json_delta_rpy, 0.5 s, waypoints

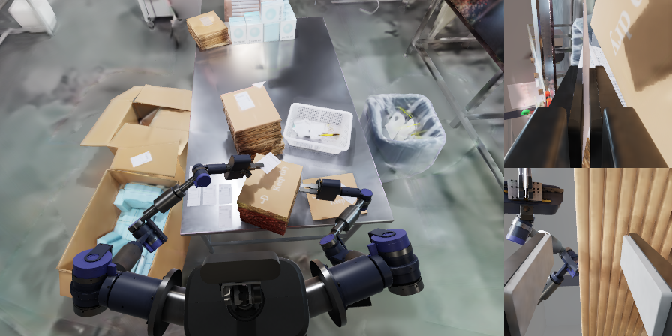R 476 -290 225, 18 98 -1, -6 0 -100, 37. L 561 -87 320, 22 -90 -36, -8 35 -93, 2. Camera -120 -28 1433, 52 -1 -86, -6 -100 -2

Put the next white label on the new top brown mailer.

{"right": {"grip": 0.41}, "left": {"position": {"x": -14.9, "y": -36.9, "z": -27.4}, "rotation": {"roll": 3.4, "pitch": 0.9, "yaw": -4.0}, "grip": 0.00}}
